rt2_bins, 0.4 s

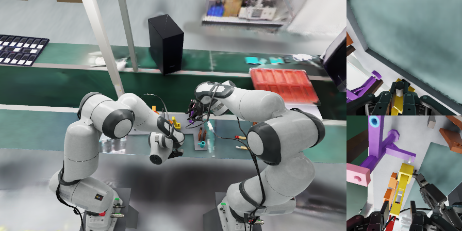R 488 -87 193, 0 54 -84, -94 -28 -18, 38. L 442 -27 40, 74 -32 -60, -7 84 -53, 15. Camera -132 6 1185, 53 0 -85, 4 -100 2

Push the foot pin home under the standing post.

0 111 59 130 88 88 217 146 127 127 129 185 133 130 255
